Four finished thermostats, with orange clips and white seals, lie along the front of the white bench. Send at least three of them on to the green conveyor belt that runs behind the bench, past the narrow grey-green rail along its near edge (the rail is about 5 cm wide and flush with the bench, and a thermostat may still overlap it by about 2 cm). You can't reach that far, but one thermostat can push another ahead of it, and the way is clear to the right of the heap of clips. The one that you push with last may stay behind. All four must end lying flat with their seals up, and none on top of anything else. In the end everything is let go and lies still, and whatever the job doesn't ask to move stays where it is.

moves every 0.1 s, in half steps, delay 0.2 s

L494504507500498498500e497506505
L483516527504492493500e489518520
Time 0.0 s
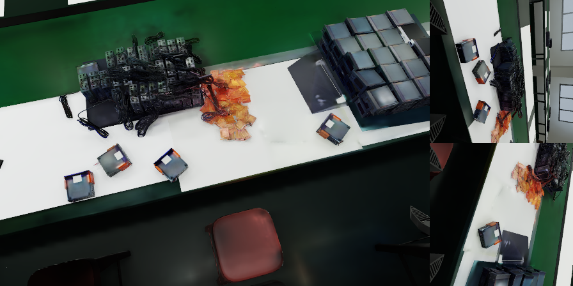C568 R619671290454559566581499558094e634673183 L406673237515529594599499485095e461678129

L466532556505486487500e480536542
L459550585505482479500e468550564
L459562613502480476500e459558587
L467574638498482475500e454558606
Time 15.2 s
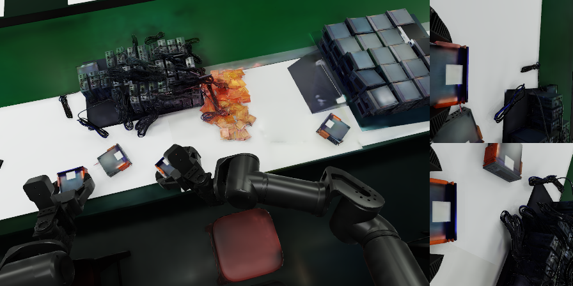C568 R463717327442561553567499574095e578667275 L395709310477561576596499529079e433691192

R501506502
R503504505
R501502504500500500467
R501500502500500500467
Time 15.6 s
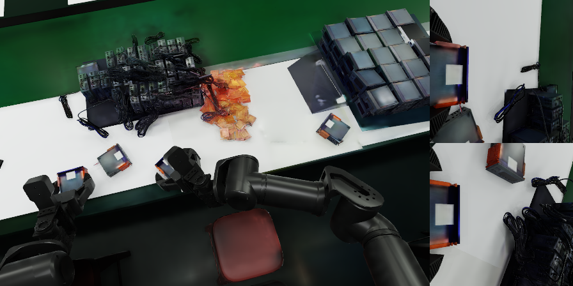C568 R462719326441561553567500574095e578666275 L395709310477561576596499529079e433691192

R500500502500500500471
R500500502500500500484
R500500502500500500483
R500500502500500500483
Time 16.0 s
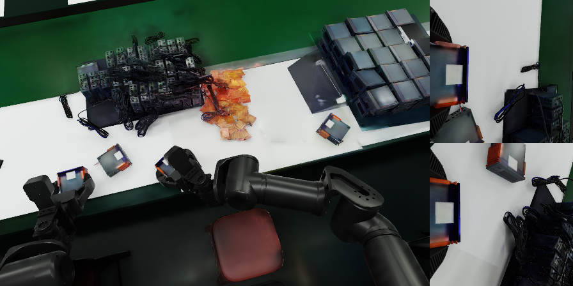C568 R462719326441562553567500574079e578666275 L395709310477561576596499529079e433691192

R500500500
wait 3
R500492500
R500484500
R500484500
R499488504
R500492502
R500494502
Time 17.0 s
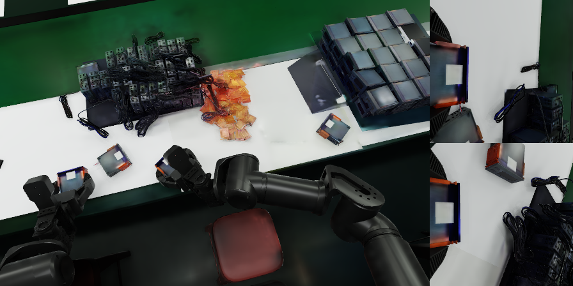C568 R462718326442562552567500575079e578665275 L395709310477561576596499529079e433691192

R500494502
R500494502
R498494501
R498496501
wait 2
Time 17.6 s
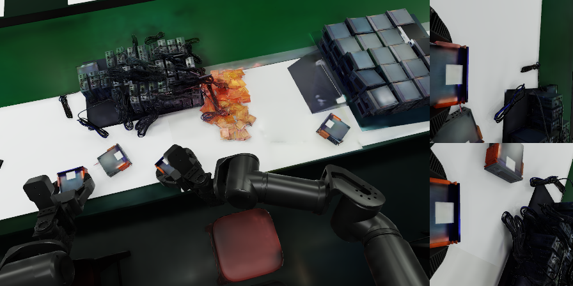C568 R462717326441562553567500574079e578665275 L395709310477561576596499529079e433691192

hold
R500488500
R500476500
R498468501
R500468502
R502470500
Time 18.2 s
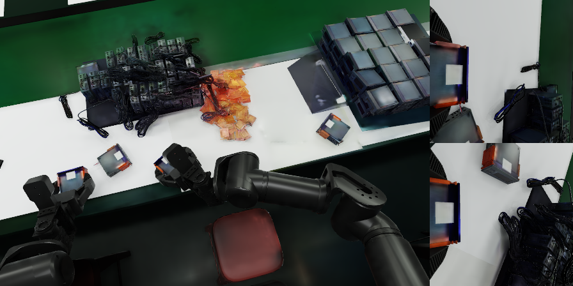C568 R462714326441562553567500574079e578664276 L395709310477561576596499529079e433691192

R500476500
R500476502
R500474500
R500468502
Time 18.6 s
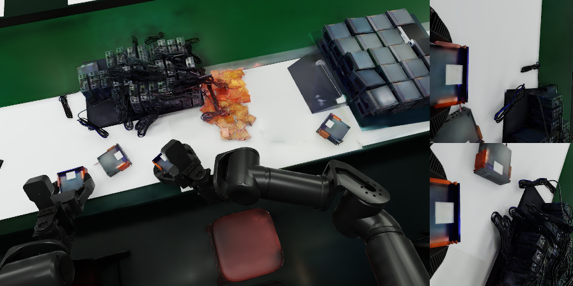C568 R462709326442562552567500574079e579662277 L395709310477561576596499529079e433691192

R501470502
R502470500
R502478500
R500488500e504486507
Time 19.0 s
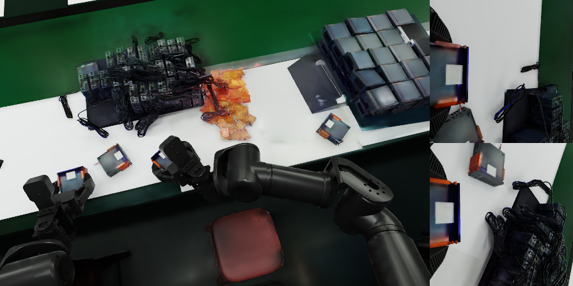C568 R462703326442562553567500574079e579660278 L395709310477561576596499529079e433691192

Re505490505
hold
hold
hold
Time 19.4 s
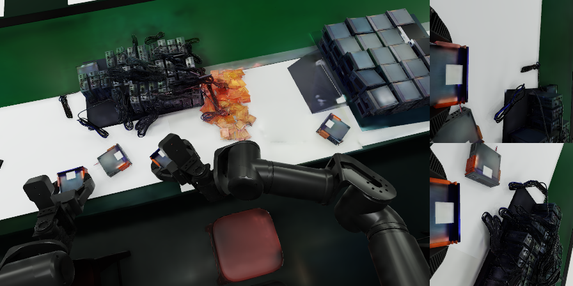C568 R462701326441562553567500574079e579658279 L395709310477561576596499529079e433691192

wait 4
R499496506501500502490e500500500
R496486518503500503490e500502498
R495470532507500506490e497506497
R493454548510502511490e497508495
R495442563511504513490e495510495
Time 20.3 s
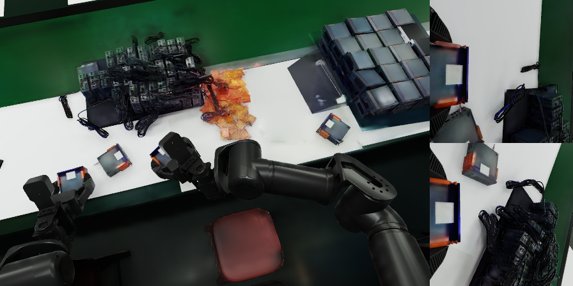C568 R462698330440558555567499575079e579659279 L395709310477561576596499529079e433691192

R504436577511506513490e493512494
R517432591513510515490e494514492
R533434602513512513490e494516490
R552444609512514511490e492518490
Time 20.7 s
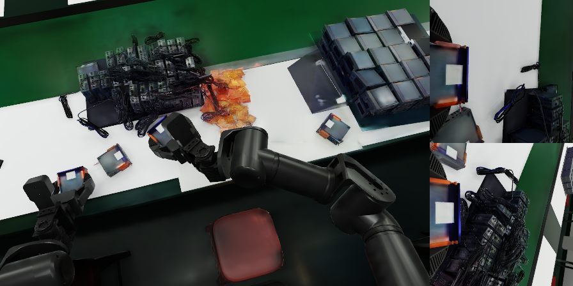C568 R462684346437546563570497572079e578661278 L395709310477561576596499529079e433691192

R572452614508518508490e495518488
R592470616505522505490e495518488
R608488614503524505490e495520486
R627510606497524503490e497522485
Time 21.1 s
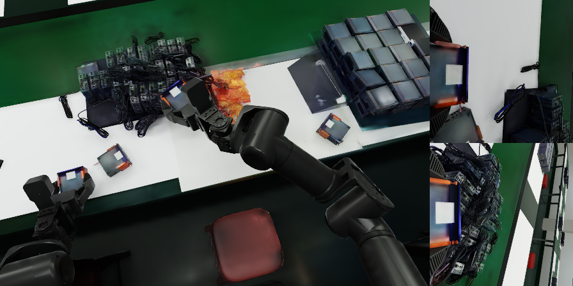C568 R476673369443537574578494563079e577664276 L395709310477561576596499529079e433691192

R640536595492526500490e499524485
R649554583488526499490e499522485
R651574567484526498490e500522484
R651588548482526498490e500522484
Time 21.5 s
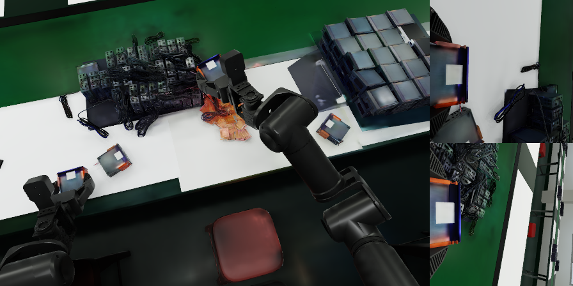C568 R504678390457539582588495548079e576668273 L395709310477561576596499529079e433691192

R643596530478524497490e500522484
R633600513478520499490e499520485
R617596501480518499490e501518486
R601594489480516499490e501516486
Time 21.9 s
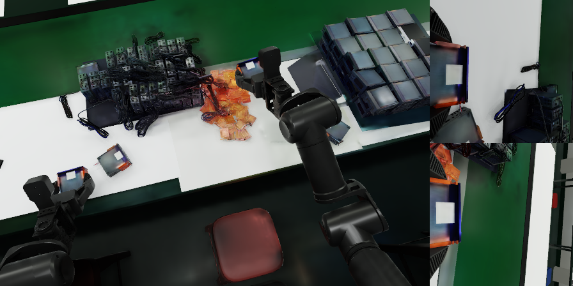C568 R534695398473550582594497533079e577672271 L395709310477561576596499529079e433691192

R576580485482512500490e500512490
R553558486485510501490e499508494
R529536489491506502490e499506496
R508518494e499504498
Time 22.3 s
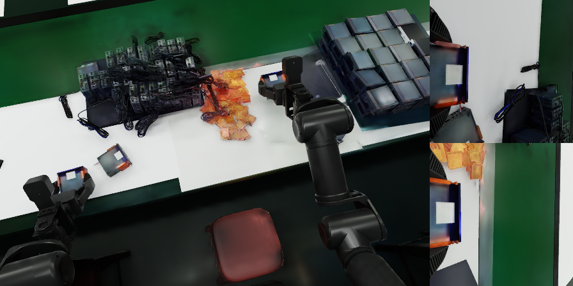C568 R552710396482560578597499524079e577675269 L395709310477561576596499529079e433691192

R499508496
R497504497
R497504497
R497504497
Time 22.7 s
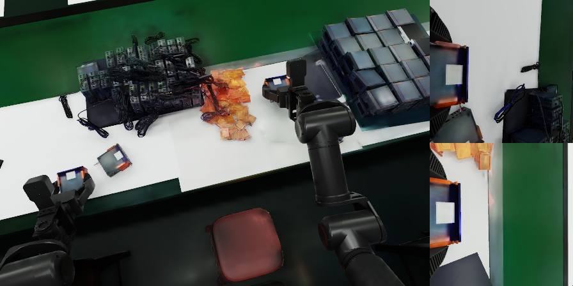C568 R553712395482561577597500523079e577675268 L395709310477561576596499529079e433691193

R497502497
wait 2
L510498509500504498490e499498506
L542494531500512498490e498496516
L585490557502524499490e497494528
L629484578505536497490e499492537
L662480586507544498490e500488545
L688480582506550499490e498486551
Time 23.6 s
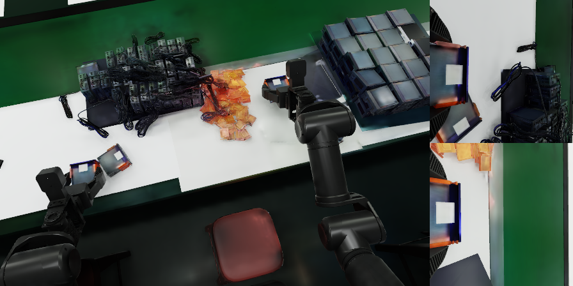C568 R553712395482561577597500523079e577675268 L411707319491560579599497514079e433690198

L708484568504556499490e500482553
L714490551504556501490e499478555
L707496531501556502490e498476553
L694508507499554504490e498476551
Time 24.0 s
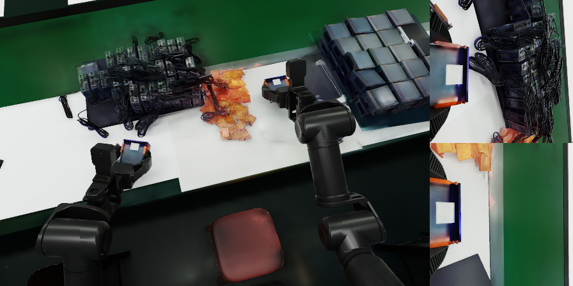C568 R553712395482561577597500523079e577675268 L451704333521557580597497476079e433686207

L669514491496550507490e500476545
L645520479496544507490e500476541
L612520477497534505490e499480531
L580520476497526505490e499484522
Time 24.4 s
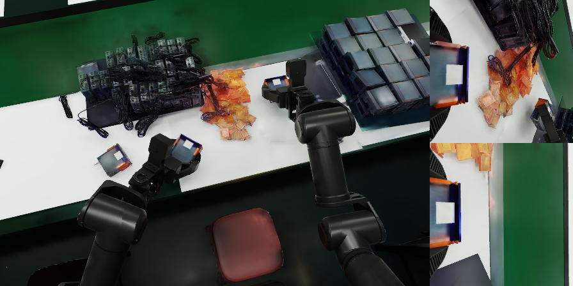C568 R553712395482561577597500523079e577675268 L487706332546559566582499443079e433682216

L543512485497516503490e499490514
L515502495500506502490e500494508
L500498502
hold
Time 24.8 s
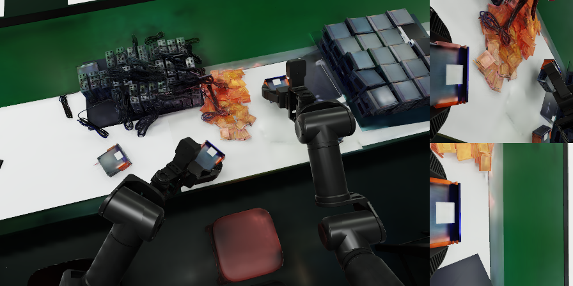C568 R553712395482561577597500523079e577675268 L499709328553562559575500433079e432680219

hold
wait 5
R501510502 L502512500
R503518503 L501524502
R506524501 L498536500
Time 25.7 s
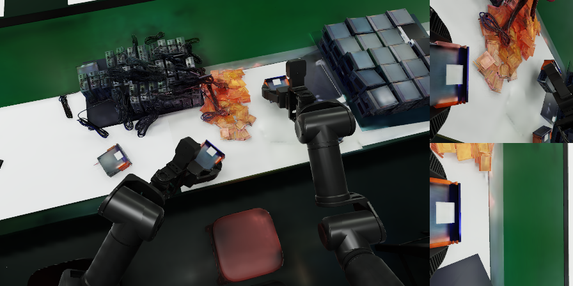C568 R553712395482561577597500523079e577675268 L499709329553561559575500433079e432680219

R506522501499498498490e526498504 L501536496
R508522502e530496505 L501534496
R513518505 L499530498
R503514503 L499528498
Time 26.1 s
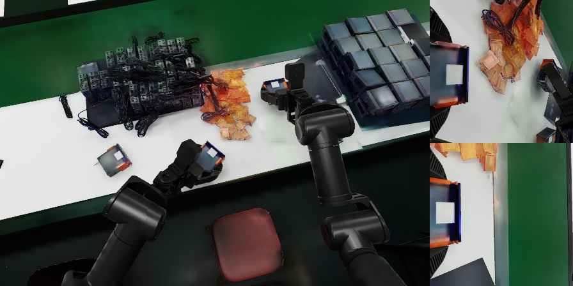C568 R554717395481562576597500524079e579675268 L499715329552561560575501434079e433681218

R501510502 L501524496
R501506502500500500516e514498503 L501516496498500500516
R502504500500500500516e514498503 L500508498498500500516
R508500502500500498514 L500504498498500500514
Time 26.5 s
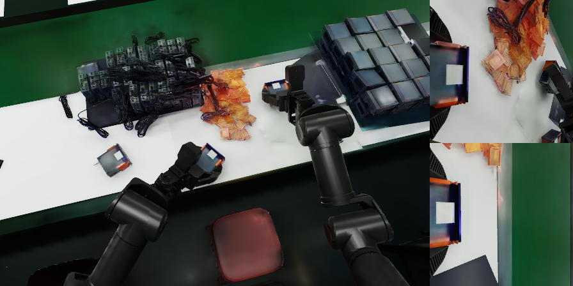C568 R553719396481562576597501524080e581675269 L499718329552561559575500434080e433682217

R504502501500500498508 L499506498498500500507
L499504498
R502504500 L499504498
R504502499 L499504498
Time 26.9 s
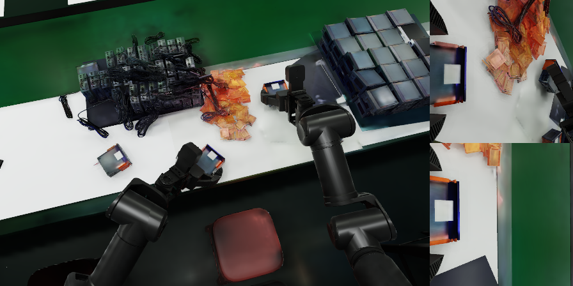C568 R554719396481561577597500524095e582675269 L499718329553561559575500434094e433682217

R502502499
R502488500 L500490498
R500478500 L500478500
R500468502 L501468502
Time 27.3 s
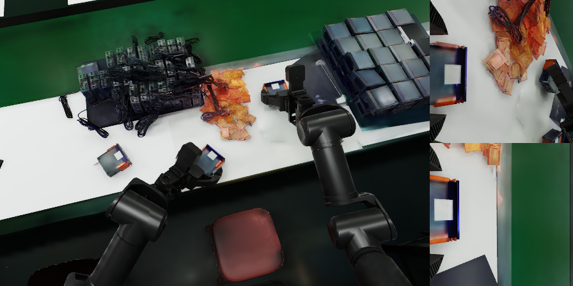C568 R554719396481562576597500524095e582674269 L498719329552562559575499434094e433682218

R500464502 L499464504
R501466502e519490509 L500464502
R501470502e522488509 L500468502
R503482503 L501480504
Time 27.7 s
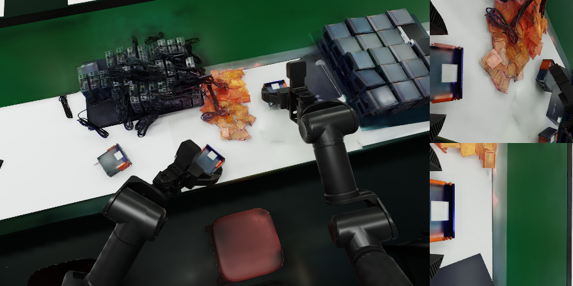C568 R554713396481562576597501524095e583674270 L498713329553562558575499434094e433681219

R496492501 L501492504
hold
hold
hold
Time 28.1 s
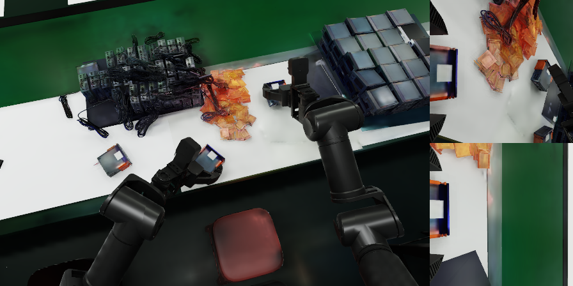C568 R555711396482561577597500524095e585672270 L498711329553562559575499434094e433680219

hold
L497496503e500500500
L490490514504492501500e502502500
L477484527506484499500e506504499
L465478537509478496500e511508498
L452476546509470496500e513512497
L437476549509464496500e517514498
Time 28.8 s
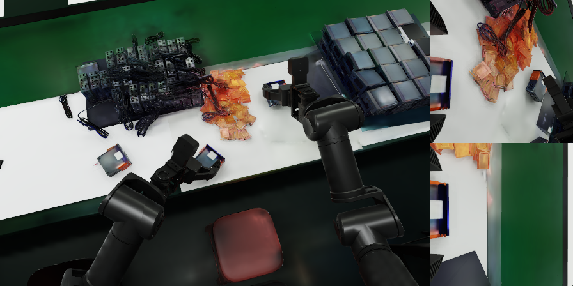C568 R555711396482561577597500524095e585672270 L494707334546558567581502442094e434681220

L423472547510460494500e519514496
L407476544508454494500e520516494
L397482537506450493500e522516495
L385488526503448495500e524518493
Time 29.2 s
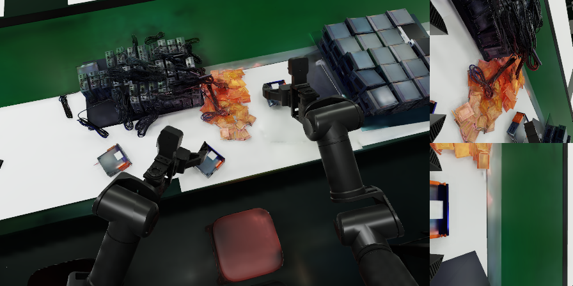C568 R555711396481561577597500524095e585672270 L478701345526552582595503468094e438684219

L376498512501446494500e525518491
L375506497499446494500e525518490
L377516483496446493500e525518490
L382522470493448494500e523516491
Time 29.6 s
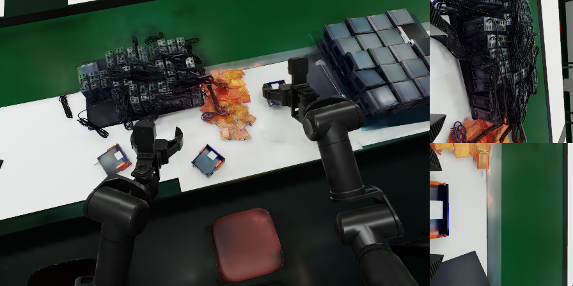C568 R555711396481561577597500524095e585672270 L453699348494550586600501507094e442687218

L388530459491450494500e521516489
L401536452489454493500e521514489
L414536449489460495500e519512490
L428534450489466495500e516510492
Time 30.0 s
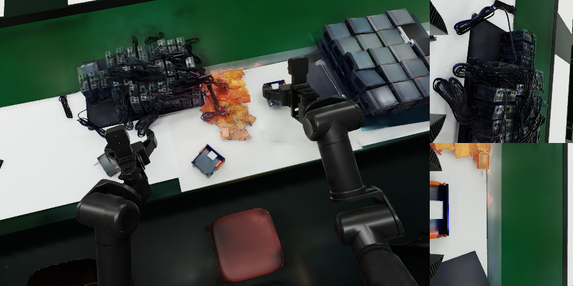C568 R555711396481561577597500524095e585672270 L429704341465555576590499543094e447690216

L445532454491472496500e514510491
L461526464493480496500e510508492
L478516478495490497500e505504495
L490508489e502502499
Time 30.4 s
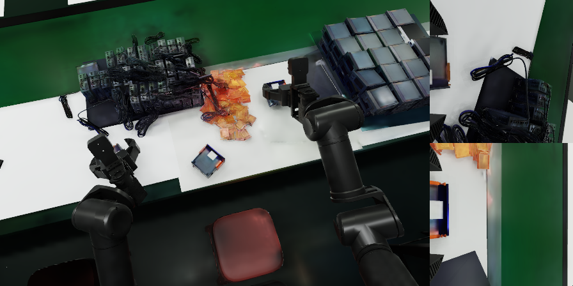C568 R555711396481561577597500524095e585672270 L417709332452561564580500560094e449691215

L499504498
hold
hold
hold
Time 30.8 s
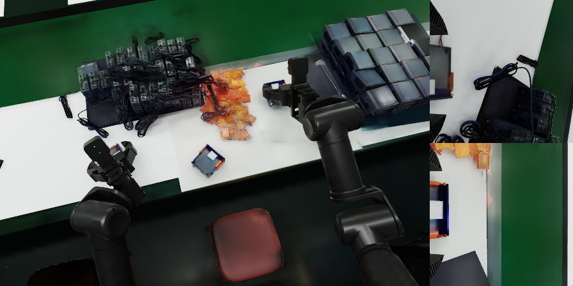C568 R555711396481561577597500524095e585673270 L416710331452562562579500561094e450692215

L499504498
R491498496e500502498
R467490484502494499500e504510493
R430484465505484497500e508518483
R397486439507476498500e514528477
R368490407507470498500e518532469
R349500374503464497500e519534465
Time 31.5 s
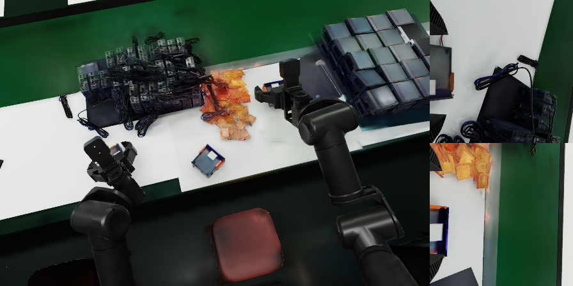C568 R541707389474559577594499533095e587675268 L416710331452562562579500561094e450692215

R338508342500458498500e517534463
R344514319498456500500e518534461
R363520307494456499500e519530463
R391520318494460499500e516524467
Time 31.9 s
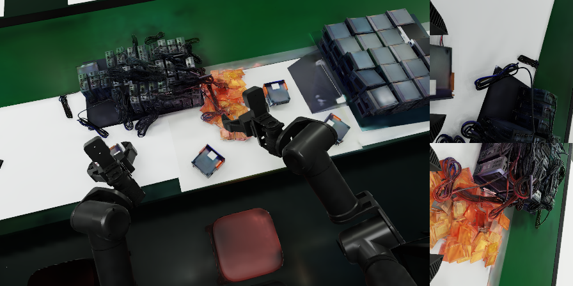C568 R508707359454559567582498558095e590682261 L416710330452562562579500561094e450692215

R424516352496470499500e515518473
R459512406496482499500e510512482
R488506462499492498500e506504493
R503504495
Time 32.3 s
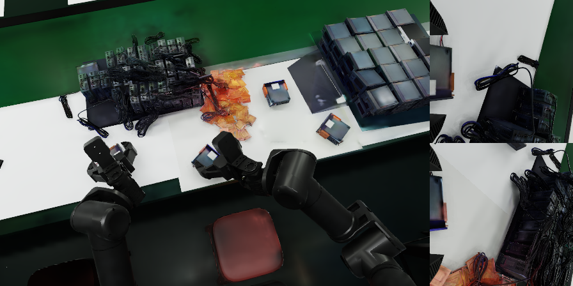C568 R491710329441561553567500575095e592685256 L416710330452562562579500561094e450692215

R504504501
hold
hold
hold
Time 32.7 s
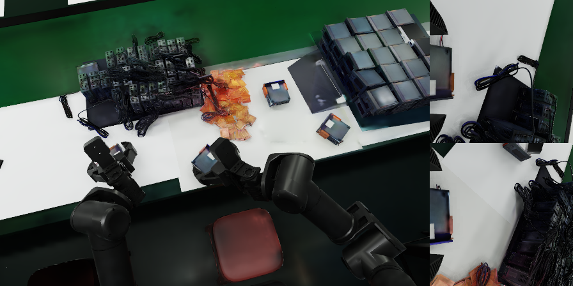C568 R491710328441561552566500575095e593686256 L416710330452562562579500561094e450692214

R505512505 L503508497
R506520508501498502500 L504516493
R505530505 L503522497
R504536501 L502526500e474500479
R500534498 L502530500e468498480
R502534499 L499534498
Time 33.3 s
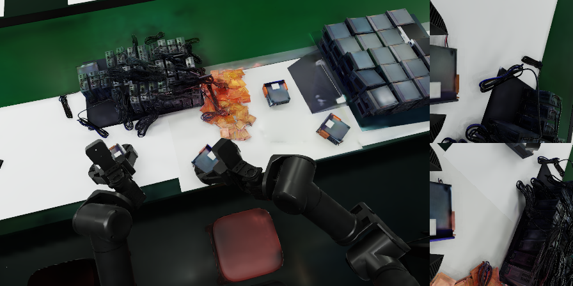C568 R491714329440560552565500576095e595686255 L417714330452562563579499561094e449693212

R502530499 L506528499
R500518498 L504514499
R500508500 L502504500e491498494
R500502500498500500467 L501500502502500500467e491498496
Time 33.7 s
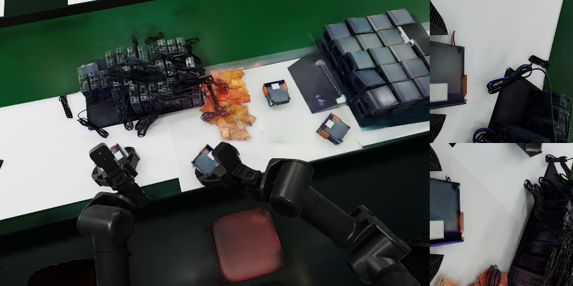C568 R492719329440561552565500576095e596686254 L416719329452562562579500562094e446692210

R500502500498500500467 L500500500501500502467
R500500500500500500471 L502498500500500502471
R500498502500502500482 L502500500500500500481
R500498502500500500482 L502498500500500500481
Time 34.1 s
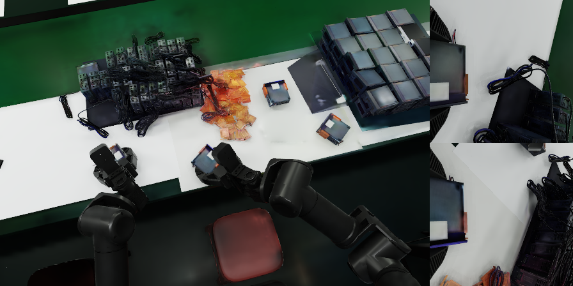C568 R492720329440561552565500576081e596686254 L416719329451561562579500562081e445692210

R500498500500500500482 L502500500500500500481
R501486502 L502490500
R501474502 L502480500
R498464501 L501474502
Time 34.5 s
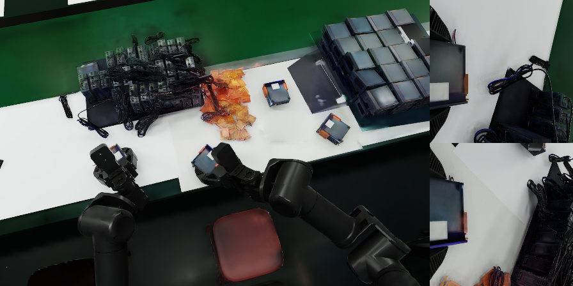C568 R492720328441562552566500575081e595686254 L416719329451562562579500562081e445692210

R498462501 L497468503
R498466501 L495468503e481490504
R497466503 L497468503e477488503
R497464503e501490515 L493466504
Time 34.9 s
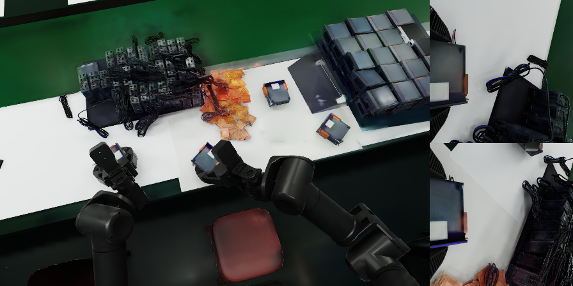C568 R492714329441562552566500575081e595686256 L417716329452563562579500561081e444691211

R500462502e501488515 L499466504
R501464504 L498468501
R500468502 L495468503
R498478501 L495478503
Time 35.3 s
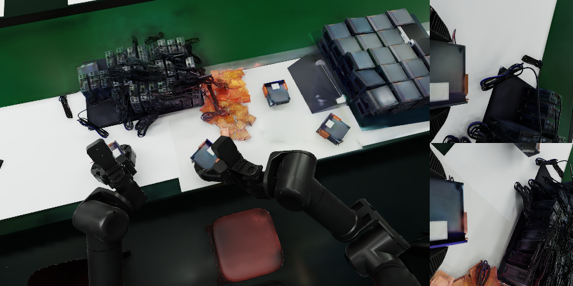C568 R492708329441562552566500575081e594684258 L417711329452562562579501561081e442690212

R498488501 L497486503e490494500
R500496500 L498492501e490496498
R500496502 L495492503
R500496502 L496494501
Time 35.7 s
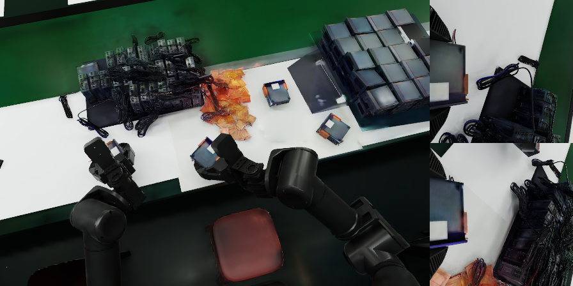C568 R492706329441562552566500575081e593684258 L417709329452562562579500561081e441689212

R500496502 L496494501
L498496501
L498496501
hold
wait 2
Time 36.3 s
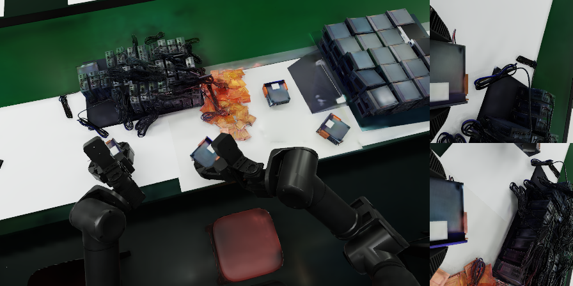C568 R492705329441561552566500575081e594683258 L417708329451562562579500561081e441689212

hold
R532504530500510500490e515498499
R621514603498536500490e546492499
R737520678498566500490e579482496
R676516624499548498490e557486495
R701504614499550498490e557482495
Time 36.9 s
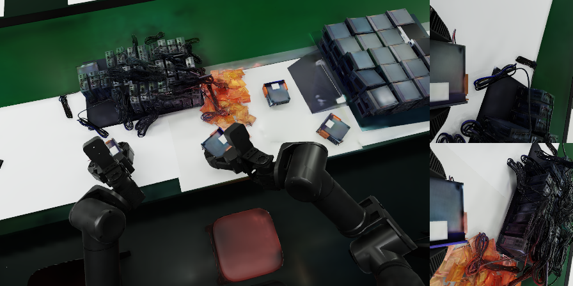C568 R515707348454561564581501558081e600682258 L417708329451562562579500561081e441689212

R735494611500558502490e563476493
R695492590503546497490e551482494
R594496535500522500490e524490495
R535506510498508501490e509498496
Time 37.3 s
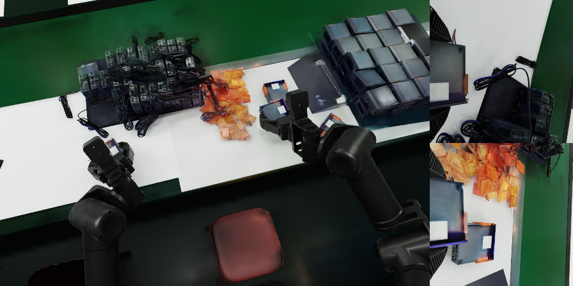C568 R555705369479561577596499527081e611678257 L417708329451562562579500561081e441689212

R529502509500506500490
R504502499
R500504498
hold
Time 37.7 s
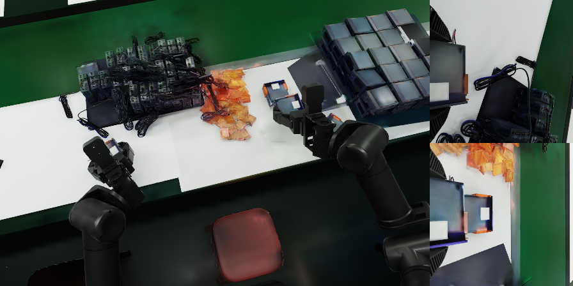C568 R559705370481561577597500524081e613677257 L417708329451562562579500561081e441689212

hold
L505498505502504500490e498500500
L522492520504510501490e493496502
L547482536508520502490e490492508
L572474552510532502490e487486513
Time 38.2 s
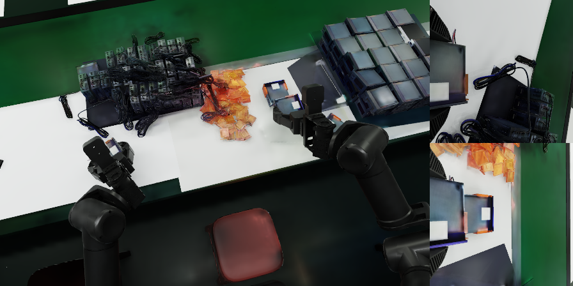C568 R559705370481561577597500524081e613677257 L418707331453561564580500559081e440688213

L591468559512540503490e482482514
L609468559513546505490e479478518
L627472553513552507490e477476517
L638480541509558506490e475474519
